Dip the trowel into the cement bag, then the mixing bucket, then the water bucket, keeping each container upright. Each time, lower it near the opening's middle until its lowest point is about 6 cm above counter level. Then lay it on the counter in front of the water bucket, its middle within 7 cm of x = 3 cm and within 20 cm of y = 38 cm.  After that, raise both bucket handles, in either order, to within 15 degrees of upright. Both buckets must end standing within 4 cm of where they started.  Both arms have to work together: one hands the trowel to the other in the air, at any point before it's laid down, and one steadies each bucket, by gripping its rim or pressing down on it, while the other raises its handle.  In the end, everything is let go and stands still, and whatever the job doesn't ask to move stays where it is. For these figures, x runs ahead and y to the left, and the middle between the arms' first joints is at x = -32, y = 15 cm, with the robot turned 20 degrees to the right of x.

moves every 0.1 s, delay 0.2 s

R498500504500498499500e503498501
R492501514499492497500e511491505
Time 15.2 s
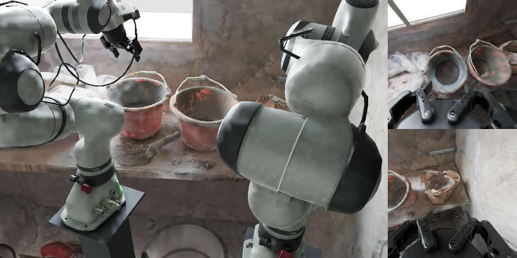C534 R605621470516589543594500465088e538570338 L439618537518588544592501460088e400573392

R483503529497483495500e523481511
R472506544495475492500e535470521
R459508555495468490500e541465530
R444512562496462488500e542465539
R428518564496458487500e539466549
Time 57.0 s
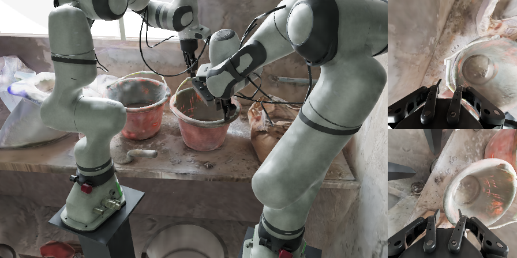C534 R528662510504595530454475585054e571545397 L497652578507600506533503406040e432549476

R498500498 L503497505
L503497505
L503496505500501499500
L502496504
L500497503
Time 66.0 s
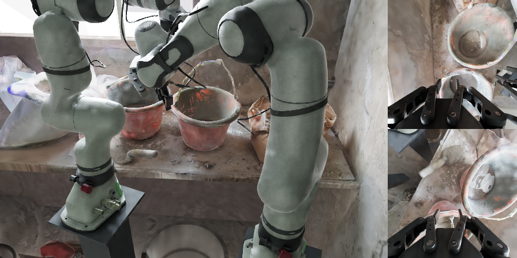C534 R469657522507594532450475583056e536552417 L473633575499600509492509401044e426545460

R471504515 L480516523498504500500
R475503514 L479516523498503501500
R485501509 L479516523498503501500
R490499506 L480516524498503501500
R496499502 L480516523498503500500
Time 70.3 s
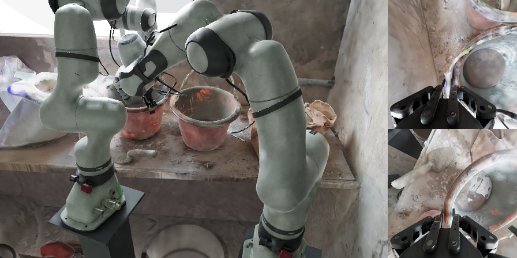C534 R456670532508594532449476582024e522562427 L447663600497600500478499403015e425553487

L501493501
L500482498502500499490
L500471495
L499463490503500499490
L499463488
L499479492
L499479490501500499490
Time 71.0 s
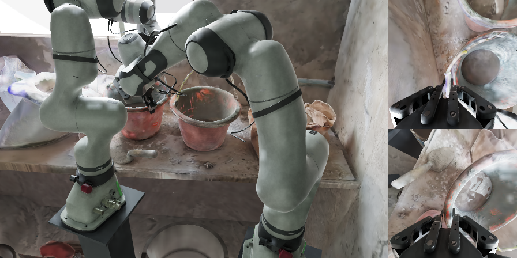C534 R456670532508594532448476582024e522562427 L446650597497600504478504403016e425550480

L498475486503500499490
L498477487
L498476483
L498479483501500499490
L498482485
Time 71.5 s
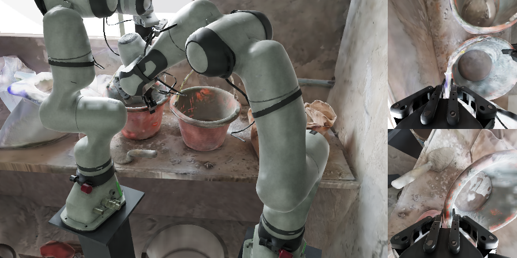C534 R456670532508594532448476582024e522562427 L445640591497600508477507403016e424546469

L497479479502499499490
L497481478502499498490
L495477469
L494477464502500498490
L494483465502500499490
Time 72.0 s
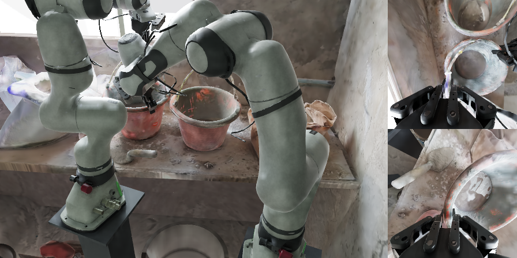C534 R456670532508594532448476582024e522562427 L444630581499599512477511403016e423545457

L494487466502499499490
L497493477
L497496478500499498490
L498497479
L497496474501500498490
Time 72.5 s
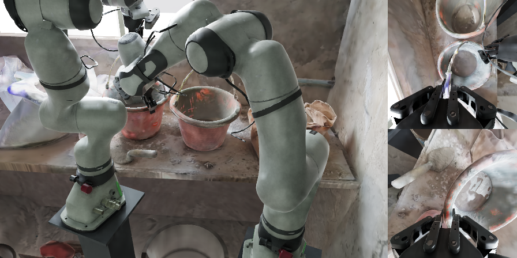C534 R456670532508594532448477582024e522563427 L441624569499599516477515404016e421545439

L498498479
L499500485
L500501488
L499501486
L499501486
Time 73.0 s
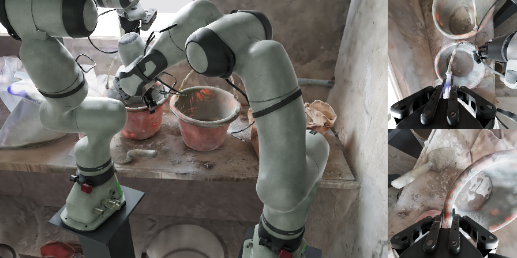C534 R456670532508594532448477582024e522563427 L439623562500598518477517404016e420547431

L499501487499499499490
L500501488e492503489
L500501489e492503490
L500501491
L500501492499500499490
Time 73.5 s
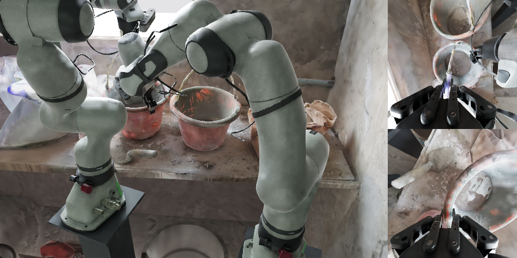C534 R456670532508594532448477582024e522563427 L438622558500598518477518404015e419548427

L500501492
L501501493
L501501496
L501501496
L501501496
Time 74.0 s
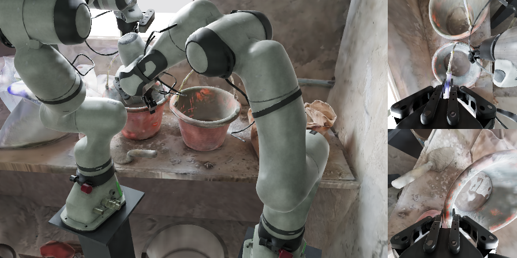C534 R456670532508594532448477582024e522563427 L438622557500598519477518404015e418548425

L501501496
L501501497
L501501497
L501501498
L501501498
L502501499
L502501499
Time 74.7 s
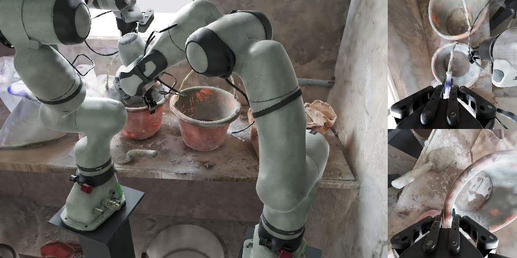C534 R456670532508594532448477582024e522563427 L438622556500598518477517404015e418548425

R500499501501501500532 L502501499500499500540
R500499501501501500532 L502500499500499500540
R500499501501501500532 L501500499500500500540
R500500497499500500524 L498496503502501501531
R498487492499500500515 L497485500501501501521
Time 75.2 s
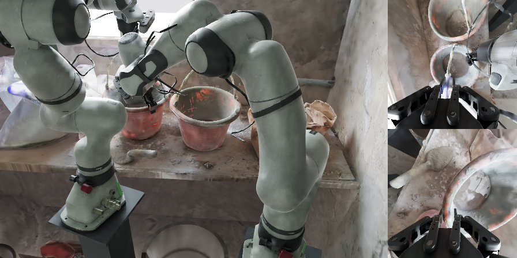C534 R457670533508594533449476582041e522562426 L439623555501599517478517404034e418548424

R498474489500500500506 L498473497501500500512
R497459484 L498458493
R498455483 L498452491
R499469487 L500466494
R500483493 L500481498
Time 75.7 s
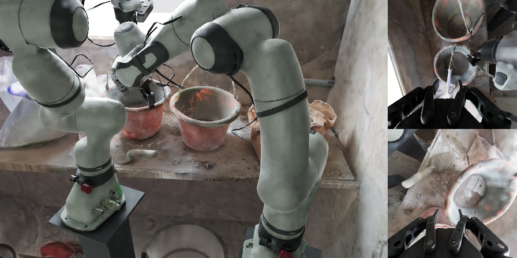C534 R455656527508594533449476582056e525559423 L438608553501598519478519404056e417549422

R500498498 L500497501
L500499502
hold
hold
hold
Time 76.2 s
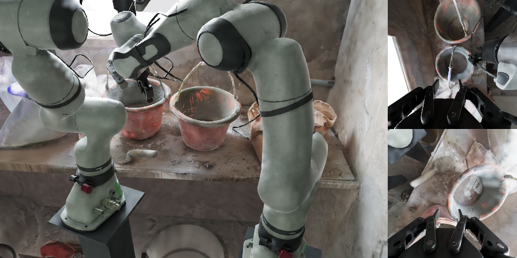C534 R455651526508594533449476582056e528556420 L438603552501598518478518404056e417550421

hold
hold
hold
hold
hold
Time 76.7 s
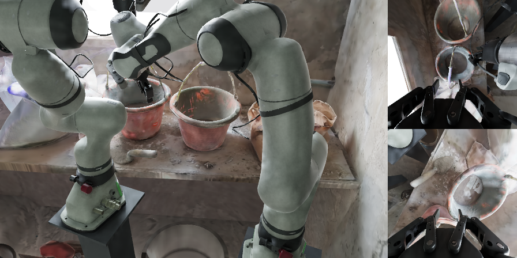C534 R455651526508594533449476582056e528556420 L438603552501598518478518404056e417549421

hold
hold
hold
hold
hold
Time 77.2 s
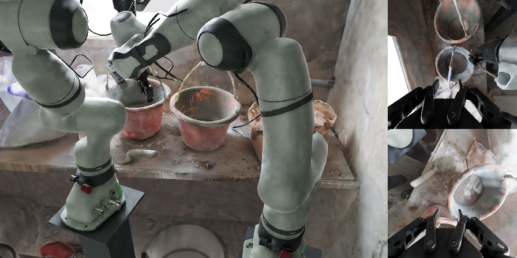C534 R455651526508594533449476582056e528556420 L438603553501598518478518404056e417549421

done
